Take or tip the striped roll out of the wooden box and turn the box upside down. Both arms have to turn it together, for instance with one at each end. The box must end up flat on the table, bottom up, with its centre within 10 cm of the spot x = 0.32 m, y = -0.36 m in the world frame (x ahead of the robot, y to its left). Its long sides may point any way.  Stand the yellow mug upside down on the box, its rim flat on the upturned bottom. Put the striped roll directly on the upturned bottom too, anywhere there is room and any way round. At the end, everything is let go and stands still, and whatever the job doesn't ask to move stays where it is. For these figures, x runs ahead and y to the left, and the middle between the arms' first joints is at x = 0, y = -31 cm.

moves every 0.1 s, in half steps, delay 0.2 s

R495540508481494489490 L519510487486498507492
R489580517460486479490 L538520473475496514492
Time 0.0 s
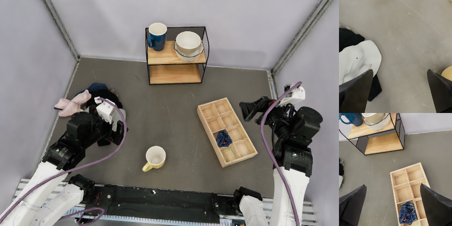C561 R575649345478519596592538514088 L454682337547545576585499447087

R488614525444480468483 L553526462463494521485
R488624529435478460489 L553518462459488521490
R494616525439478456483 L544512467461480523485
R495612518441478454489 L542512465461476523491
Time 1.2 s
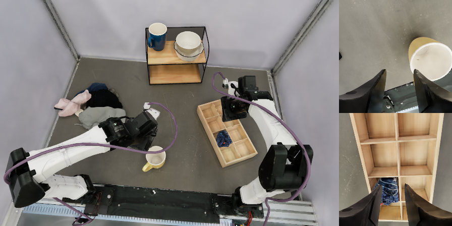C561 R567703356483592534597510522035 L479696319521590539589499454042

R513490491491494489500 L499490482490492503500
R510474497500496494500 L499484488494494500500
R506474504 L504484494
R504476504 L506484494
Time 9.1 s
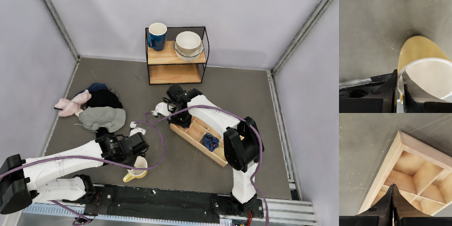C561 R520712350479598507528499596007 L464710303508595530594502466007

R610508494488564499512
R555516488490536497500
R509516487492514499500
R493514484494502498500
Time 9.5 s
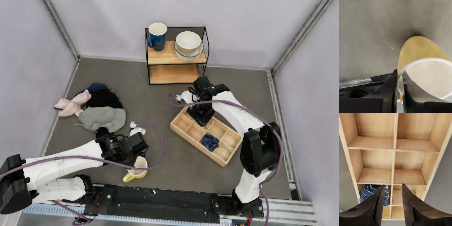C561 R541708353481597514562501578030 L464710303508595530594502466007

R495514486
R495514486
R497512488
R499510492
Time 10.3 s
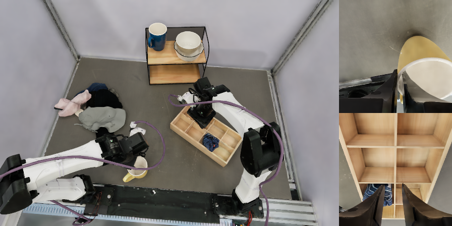C561 R541709351482598512565502576030 L464710303508595530594502466007

R500504500
R500504500
R500504500
R500504500
R500504500
R500504500
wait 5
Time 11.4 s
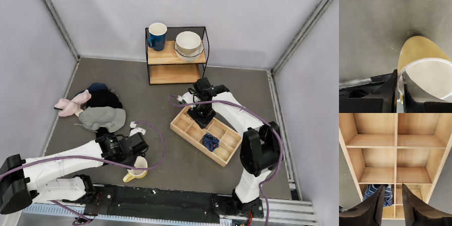C561 R541709351482598512565503576030 L464710303508595530594502466007

R500514502
R498528504
R498550504
R497566508
R495568512
R493564517508500503500
R493544521510500503500
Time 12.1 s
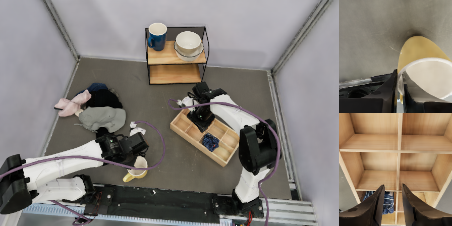C561 R542717349484598508565504576030 L464710303508595530594502466007

R492530523510500503500
R492514523510500503500
R493506519508500503500
R495502512506500504500
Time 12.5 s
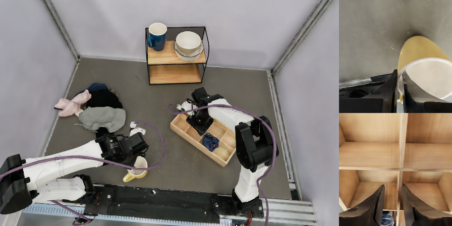C561 R542724349484598508565504576030 L464710303508595530594502466007

R497500510
R497500508
R499500508
R499500508
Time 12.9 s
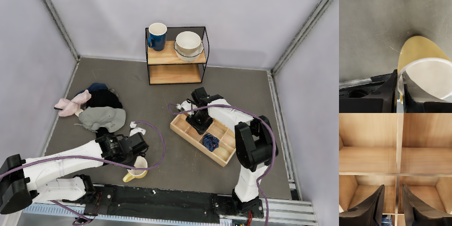C561 R541725350483598510565503576030 L464710303508595530594502466007

R498498506
R498498504
hold
hold
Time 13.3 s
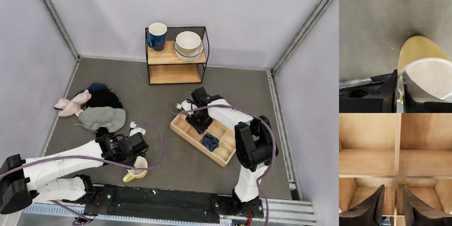C561 R541725351483598511565503576030 L464710303508595530594502466007

hold
hold
R500498500500500500470
R500498500500500500470
R500498500500500500480
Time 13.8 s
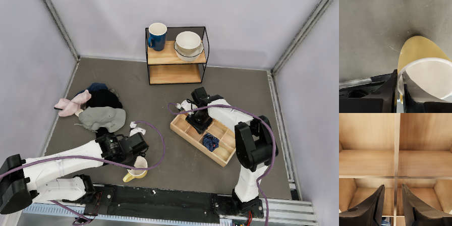C561 R541725351483598512565503576025 L464710303508595530594502466007

hold
hold
hold
R490490497500496500498
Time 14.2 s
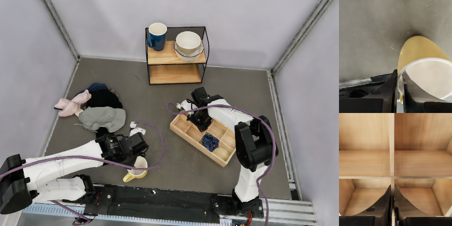C561 R541725351483598512565502576004 L464710303508595530594502466007

R478482496500492500498
R451482493500474500498
R423482489498454500498
R405482491500440502498
R399484495500432502498
R405486495500430502498
R406488497500430504498
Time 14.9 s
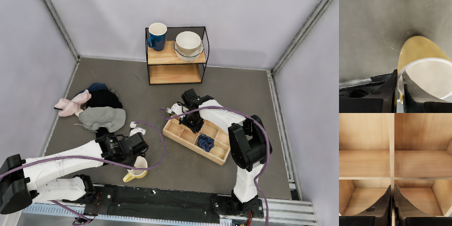C561 R531725349482598508549502587004 L464710303508595530594502466007

R426496499500446504498
R446504498500462504498
R468502500498478504498
R480502501498486504498
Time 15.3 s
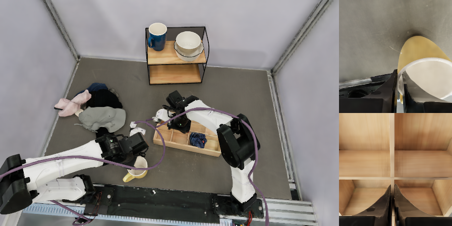C561 R519725348481598503523502597004 L464710303508595530594502466007

R480502501498486504498
R482502501498488504498
R482502499498488504498
R480502501498488504498
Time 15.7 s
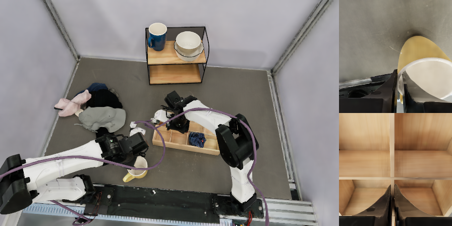C561 R518725348481598502521502598004 L464710303508595530594502466007

R482502499498490504498
R484502499498492504498
R488502497498494504498
R492502497
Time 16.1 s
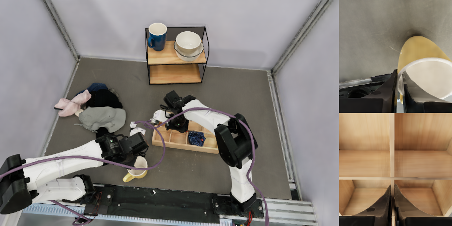C561 R517725349481598502517502599004 L464710303508595530594502466007

R494502496
R494502496
R494502496
R494502496498500504522 L500500500500500500524
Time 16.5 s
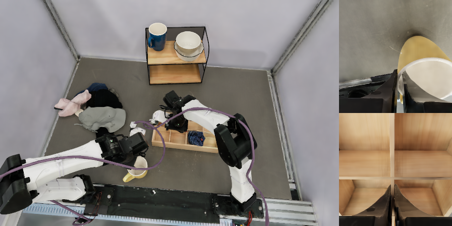C561 R516725349481598501515502599004 L464710303508595530594502466007

R494502496498500504522 L500500500500500500524
R496502498498502502519 L500500500500500500522
R512496505502506496500
R523494512505510492500
R523494512505510492500
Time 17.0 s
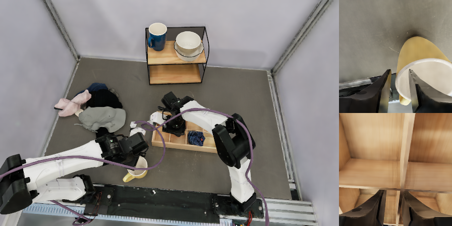C561 R512726347475597497511506599024 L464710304509595530594502466030

R521494509505508492500
R517472507504508494500 L498472498
R514448505504506496500 L498442498
R510426503502506498500 L498418498
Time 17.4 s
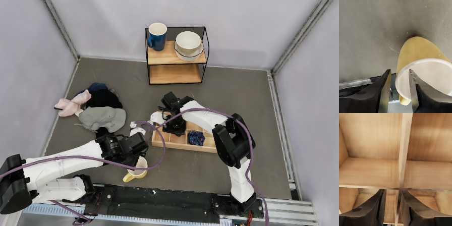C561 R513726347477597499512504599024 L464710304509595530594502466030

R507404508 L502398502
R506398504 L497410512
R512402497 L489426519
R519412489 L485456569
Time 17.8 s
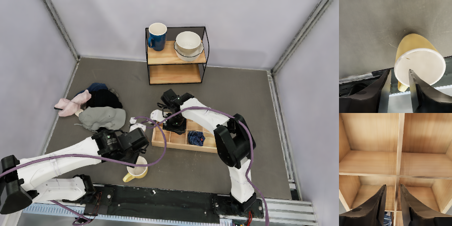C561 R514720348479598499513504599024 L466701304510595531594501467030

R525420484 L486478615496502506500
R560438492501514520495 L492496647496504504500
R594450501505524542495 L509500654500512498500
R627464507508532564491 L530500642510536477496
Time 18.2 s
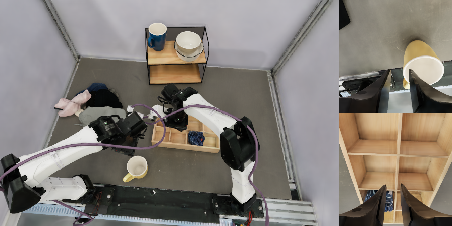C561 R515711347479598499513504599024 L463696315504595530596504472030

R627470515513534575494 L543500631519554461500
R604476525520528583491 L554502612526574444490
R588480526522522585495 L565508598532588436493
R584480526524518587494 L570522583531596432489
